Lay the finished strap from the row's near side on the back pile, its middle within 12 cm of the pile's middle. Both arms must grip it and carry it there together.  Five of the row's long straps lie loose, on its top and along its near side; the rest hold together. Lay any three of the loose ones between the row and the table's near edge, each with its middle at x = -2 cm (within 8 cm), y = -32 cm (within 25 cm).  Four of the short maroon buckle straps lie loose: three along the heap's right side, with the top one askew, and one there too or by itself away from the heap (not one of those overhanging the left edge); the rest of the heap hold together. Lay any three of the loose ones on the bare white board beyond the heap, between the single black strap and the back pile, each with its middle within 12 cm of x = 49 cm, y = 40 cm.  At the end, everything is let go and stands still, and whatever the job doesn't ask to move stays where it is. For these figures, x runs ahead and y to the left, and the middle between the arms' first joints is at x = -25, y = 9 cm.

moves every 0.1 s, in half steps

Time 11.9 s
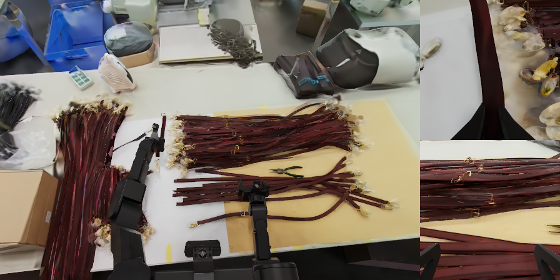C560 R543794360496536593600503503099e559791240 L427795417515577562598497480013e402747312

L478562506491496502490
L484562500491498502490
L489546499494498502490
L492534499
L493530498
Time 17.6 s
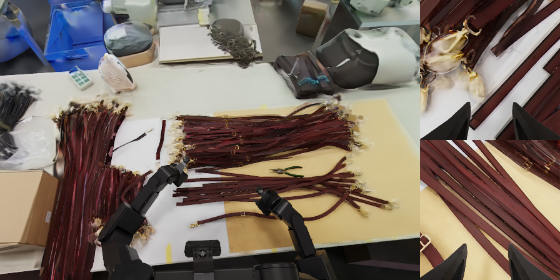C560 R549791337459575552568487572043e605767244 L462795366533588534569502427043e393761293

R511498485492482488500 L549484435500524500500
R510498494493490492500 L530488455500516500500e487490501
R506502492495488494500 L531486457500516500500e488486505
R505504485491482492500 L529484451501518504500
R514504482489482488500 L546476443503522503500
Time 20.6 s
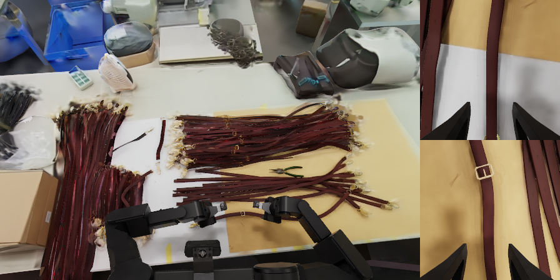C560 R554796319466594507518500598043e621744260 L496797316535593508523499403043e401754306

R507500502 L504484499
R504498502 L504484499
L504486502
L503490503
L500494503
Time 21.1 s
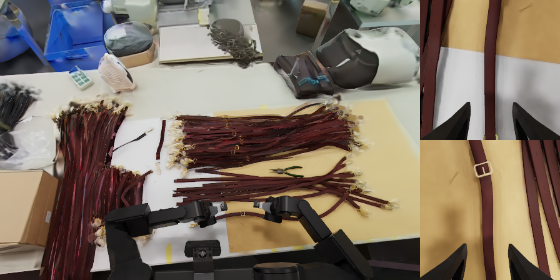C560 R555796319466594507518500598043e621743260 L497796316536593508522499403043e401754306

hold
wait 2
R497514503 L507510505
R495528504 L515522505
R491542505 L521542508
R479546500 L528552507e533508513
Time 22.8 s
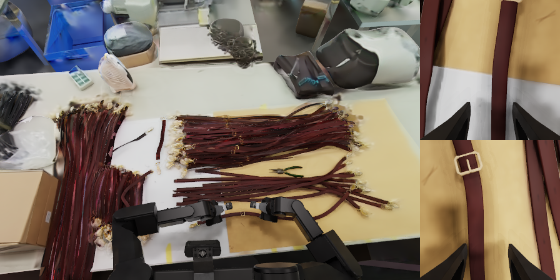C560 R553807323467594508518498598043e616751262 L504806320537592509523500403043e407756308

R482526489 L506530489
R484526488 L505532490
R484526488 L505532490
R487520488 L504526489
R487516488 L504520489
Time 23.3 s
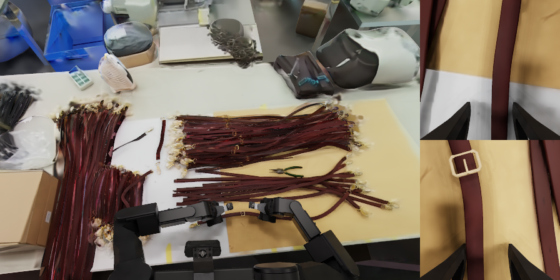C560 R552810323467594508518498598043e615753262 L504809320537592509523500403043e409757308

R488512486 L502518487
R488512486 L501518489
R487512488 L501518489
R488512486 L502512490
R489512488 L502510493
R489512488 L501510492
R487512488 L501510492
R495506494 L500504497
R500502500 L501500502
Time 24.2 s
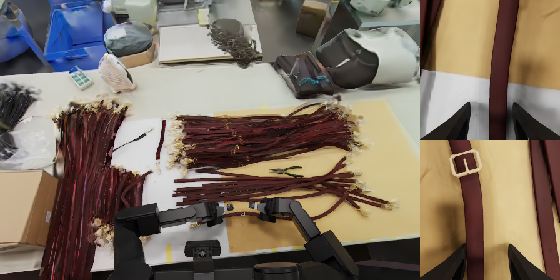C560 R552810323467594507518499598043e615753262 L504810320537593509523500403043e409757308

R500502500496500501460 L500500503498502501460
R498504501497500500460 L501500504500502500460
R501504504500502500472 L498500504500500503471
R500504503500502500485 L497500503500498503486
R501504504500500500486 L498500501500500500487
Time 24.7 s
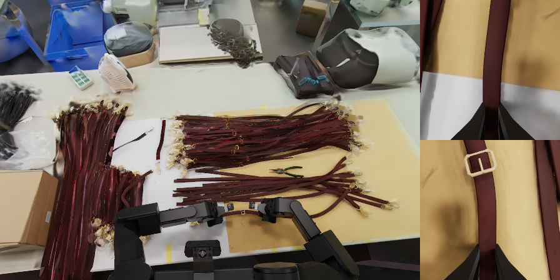C560 R552810322466594505517501599015e615753262 L505810320536593508522500403012e409757308

R501504504500500500486 L498500501500500500488
R501504504 L498500501500500500489
R501504504 L497500500500500500489
R500468503 L497466500
R500434503 L497432500
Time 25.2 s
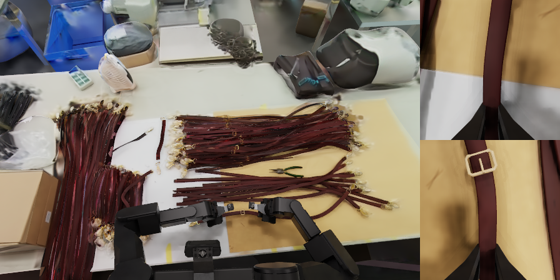C560 R551810321466594503517503598014e615753262 L504810319535593507523499403012e409757308

R504410510506500498490 L504406505
R505402514509498498490 L508400506505500493490
R504440510507498499490 L506436500503502495490
R504472507507498499490e512476505 L506468500503502495490e497488508
R503488503e508486503 L504486499
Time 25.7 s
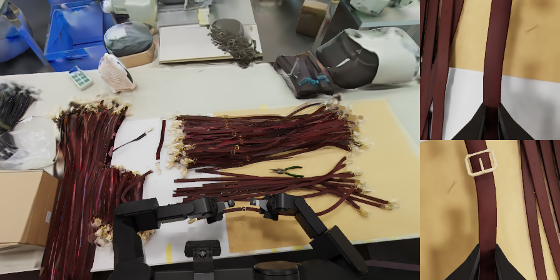C560 R551796322466594504518502598014e619745264 L504796320534594508522500402012e409752312

R505488506 L503486497
R502488506 L503488497
R502490506 L503488497
R501490504 L503490497
R503496503 L502492499
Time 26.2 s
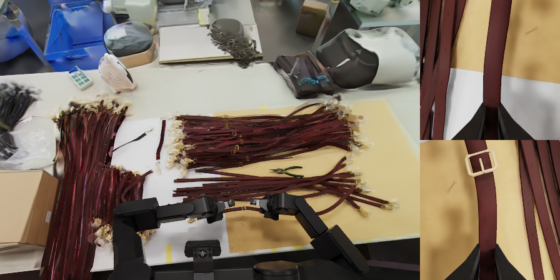C560 R552795322466594505517501599014e620744265 L504795320535593508523500403012e409751313

R503498503 L503494497
L502496499
L503496497
L502498496
L502498496
L502498496
R498488528503500500490 L497488524502500499490
R494476553506500500490 L494476551506500500490
R489470576507504502490 L491470577510498502490
R489478576505504503490e486492557 L488476580508498503490
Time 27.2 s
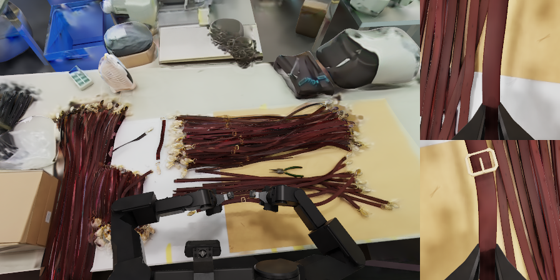C560 R551789332467594510516495599014e618744272 L504788330536592512521504402012e408746316

R490482570505504503490e488486556 L487482573507496502490e497450527
R491482572504502502490 L488484574507496502490e498452525
R490484573504502502490 L485484577510498505490
R487488576503504503490 L485490577508496506490
R488492574503504503490e477492555 L485494577507496505490
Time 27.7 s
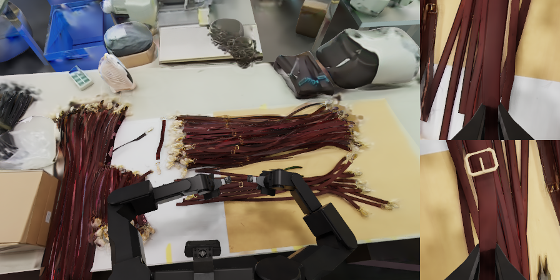C560 R549784347467593515515489598014e614742283 L502783345537591518522510403012e407736320

R488494577505504503490e475488557 L489496581505496503490
R492492579506504500490 L489494581505496503490
R491496577504502502490 L489500581505496503490
R488502580504502502490 L488504583505494503490
R489504579504504502490 L488506583507494505490
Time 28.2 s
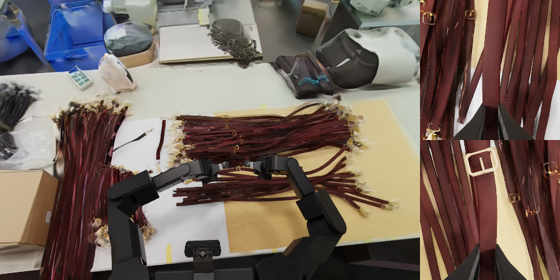C560 R546781367466591522515482597014e607740297 L499780364537590524522516404012e409729324

R488506577503504503490 L488508583507496505490
R488506577503504503490 L488510583507496505490
R488506577503504503490 L488512583507496505490
R488508577503504503490 L488512583507496505490
R488508577503504503490 L486514584507496505490e540490515
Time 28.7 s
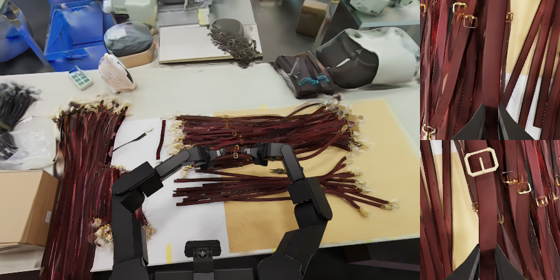C560 R544782386466590527514476596014e597738309 L497781383537588529522522405012e415724328

R485508574501504504490 L485512583507496505490e543490516
R485506574502504506490 L485512580507494505490
R485508574504504505490 L483512581505494506490
R486506571 L484514578505496506490
R486520560500504503490 L484530567504496507490
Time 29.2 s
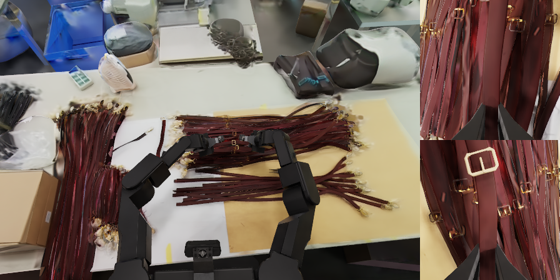C560 R543782404465588532515471595015e586730321 L496780401537586535522528407012e425720331

R486532547500504503490 L482542553502494506490
R485538532 L483548539500494506490
R486532526498502501490 L484544530499496508490
R487526519 L484538522501496507490
R488520511 L485534513499496508490
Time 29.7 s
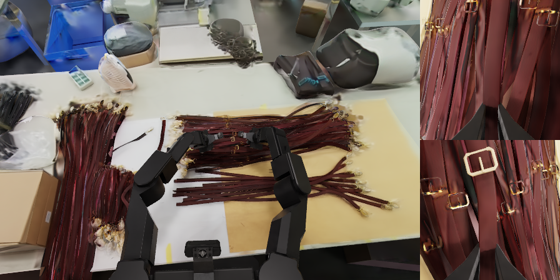C560 R543789411465587533517471594014e577724327 L495787408537585537523530407012e436718333

R487518506 L485532508498496507490
R488518505 L487532506500496506490
R486516505 L487534506500496506490
R484518503 L486536505500496506490
R486522502 L487536503498496507490
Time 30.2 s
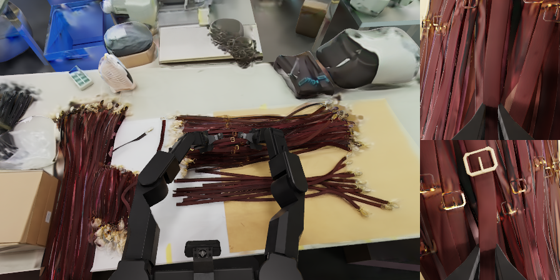C560 R543792412465587534517471594014e574723329 L495790409537585537523530407012e439718333

R484514500 L486532502498496507490
R484508500 L484524503498496507490
R483504502 L484520503500496506490
R483502502 L483520502500496506490
R483502502 L483520502500496506490
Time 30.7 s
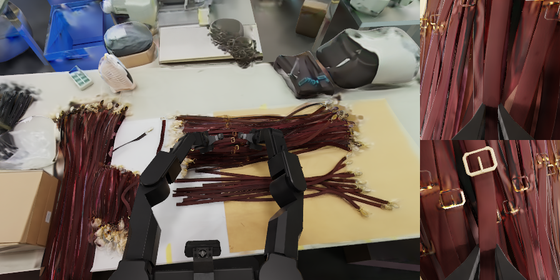C560 R543794412465588534517471594014e573723329 L496791409537585537523530407012e441719333

R482502500 L483520502500496506490
R483500499 L484518500
R486500499 L489514499
R489500499 L490510501
R492500499 L490508501
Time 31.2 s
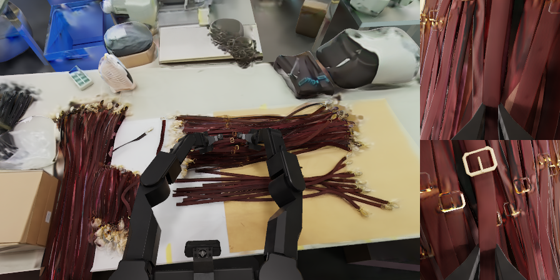C560 R542794412466588533517471594014e572723330 L495792409536586537524530408012e441719333

R493500498 L492508499
R494498500 L494504500
L496504498
L497502500
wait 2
R497500500500500500514 L497502500500500500529
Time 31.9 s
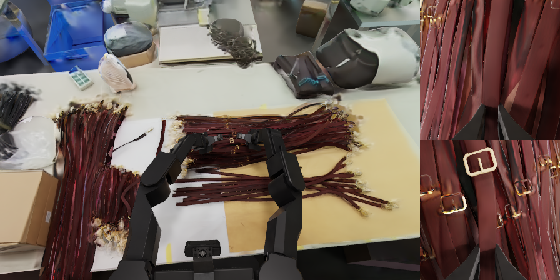C560 R542794412465588533517471594014e572723330 L494793409535586537524530408014e441720333

R500500500500500500512 L500500500500500500529
R500500500502500499511 L500498500499500498523
R504502499 L504494499499502498505
R505504496 L503496503
R512510495 L503494503
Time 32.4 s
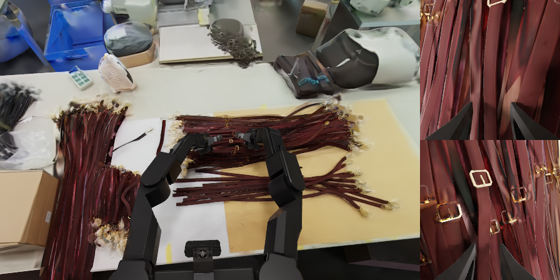C560 R540793413465587534516470594025e572723330 L494794409535586537523530407039e440720333

R507508496 L503494503
R512482495 L498464501
R512456492 L496434498
R525454486498496501500 L475430487502496493500
R537468475498494501500 L453436483505492493500
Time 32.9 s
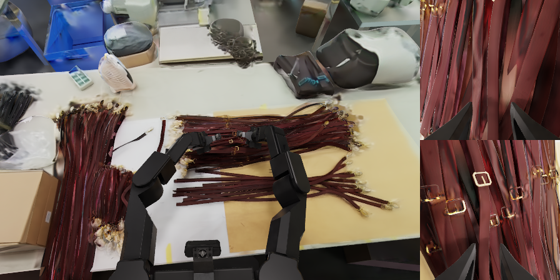C560 R542787410465588531515472595025e577723328 L488788407530588536526529408039e431719332

R543476473497496497500 L449452473505496493500
R542480469499496498500 L456474462502496493500
R542498460495494497500 L462484456501496492500
R547504456493494498500 L456484456501496492500
R537504473 L468480475502496493500
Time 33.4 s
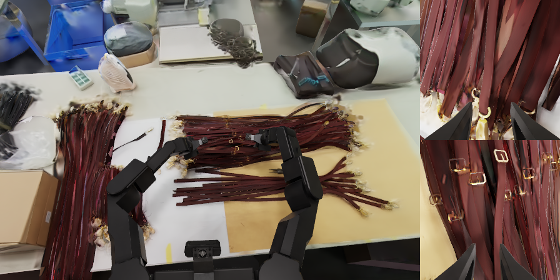C560 R550783403464589527510475596025e587723323 L475786399528588538533528410039e410723327

R537504470496496498500 L466478477503496495500e445518471
R538506459493494498500 L464478471503494495500e441520466
R553508454493494495500 L449482463502492493500
R545510466496496495500 L453486477502494496500
R540510467496496495500e531482481 L459480480503494495500
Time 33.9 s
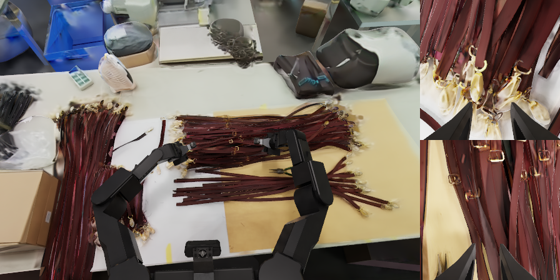C560 R559782395463590522507479598025e595723317 L461786392525588539540527412039e395726318

R541510459493494495500e532478479 L461476473503492495500
R561508451491494489500 L446480463503492495500
R548498473496498493500 L452486476502494496500
R537498473497494497500 L459484478502494496500
R539500463496492495500 L461478473503492495500
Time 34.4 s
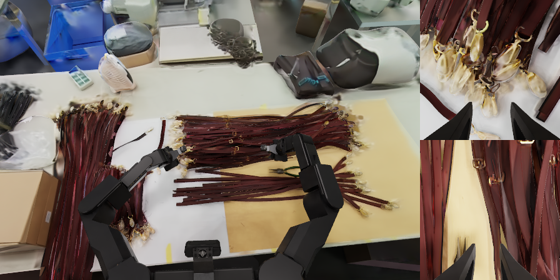C560 R567783386463592515501484599025e601720313 L449785384524588540546526415039e385727310

R560500456493494492500e534464475 L444480464503492495500
R547502469495498494500e526464485 L450484477503492497500
R546502470495496491500 L459482478503494497500e464504462
R539498466496492495500 L463478474503494495500
R555504457496492493500 L443482465503490495500
